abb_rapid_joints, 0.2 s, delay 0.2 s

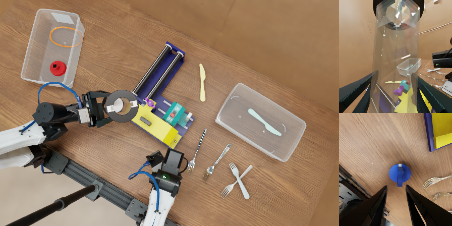R joints 11 73 41 -61 0 -51, 172 -218 68, -6 -1 -100, 88 -48 -5, 39. L joints -25 72 25 62 28 12, 307 22 293, 59 -79 18, -74 -62 -27, 65. Camera 271 -180 959, 14 8 -99, 49 -87 0
T_ROB_R: MoveAbsJ [11.2,72.8,41.4,-60.6,-0.4,-51.3], vmax, fine, tool0;
T_ROB_R: g_MoveTo 38.9;
T_ROB_L: MoveAbsJ [-24.6,72.2,25.4,62.1,28.1,11.5], vmax, fine, tool0;
T_ROB_L: g_MoveTo 64.5;

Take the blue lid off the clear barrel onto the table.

T_ROB_R: MoveAbsJ [4.5,77.7,64.0,-74.6,-0.4,-48.8], vmax, fine, tool0;
T_ROB_R: g_MoveTo 39.5;
T_ROB_L: g_MoveTo 24.2;
